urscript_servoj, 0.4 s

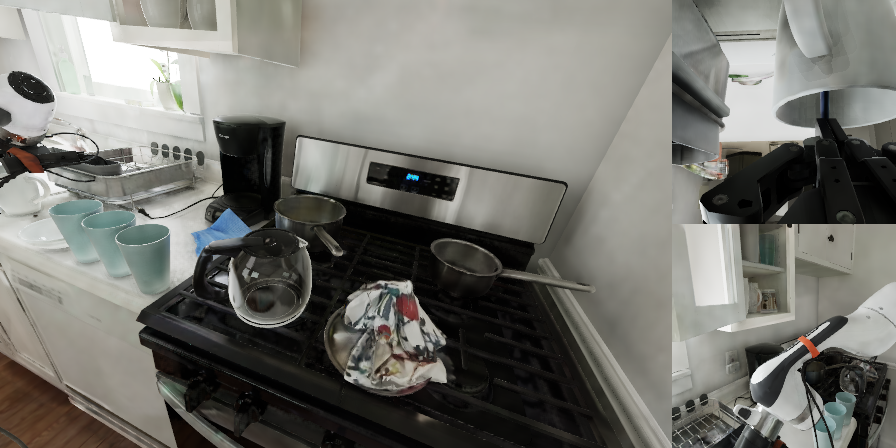R joints 17 14 35 -123 77 153 -112, 374 560 145, -7 78 -62, -100 -9 0, 4. Camera 149 -575 423, 81 40 -44, 49 -87 11
servoj([0.3015, 0.2369, 0.6025, -2.1417, 1.3415, 2.6668, -1.9462])
rq_move(243)

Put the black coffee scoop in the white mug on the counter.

servoj([0.3141, 0.2986, 0.6066, -2.1114, 1.3605, 2.6953, -1.9932])
rq_move(254)
